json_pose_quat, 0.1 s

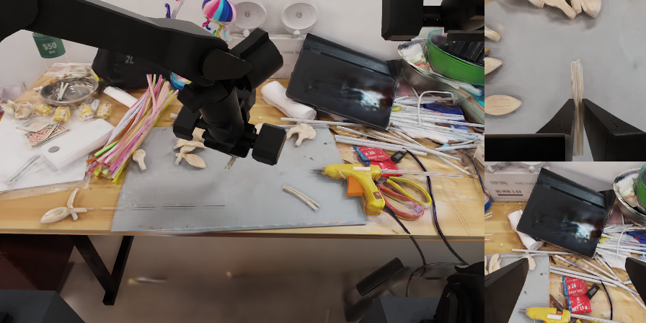R 351 -303 276, 75 0 -66, 1 -100 1, 86. L 303 -18 69, 35 -15 -93, -38 -92 1, 5. Camera -122 -27 456, 72 -1 -69, 1 -100 2
{"right": {"position": [0.351, -0.303, 0.276], "rotation": [0.002, 0.912, 0.009, 0.411], "gripper": 0.086}, "left": {"position": [0.303, -0.018, 0.069], "rotation": [0.041, 0.963, -0.190, 0.188], "gripper": 0.005}}

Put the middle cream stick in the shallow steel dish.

{"right": {"rotation": [0.002, 0.911, 0.009, 0.412]}, "left": {"position": [0.313, -0.004, 0.108], "rotation": [0.042, 0.962, -0.189, 0.190], "gripper": 0.001}}
